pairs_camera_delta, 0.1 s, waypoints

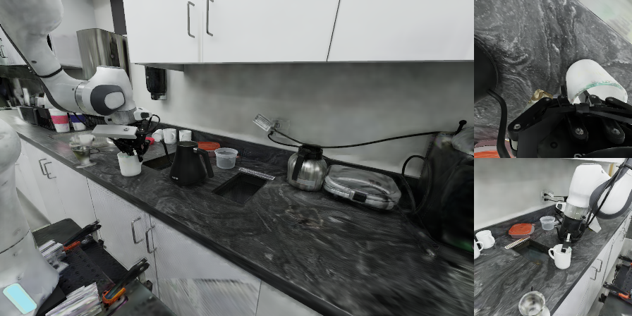R -416 3 754, -7 83 55, -100 -7 -2, 26. Camera 362, 7 -94 -34

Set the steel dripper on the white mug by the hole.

position x=+2 y=-8 z=+2 rotation rx=+0.5 ry=+0.6 rz=-0.1 grip=+13
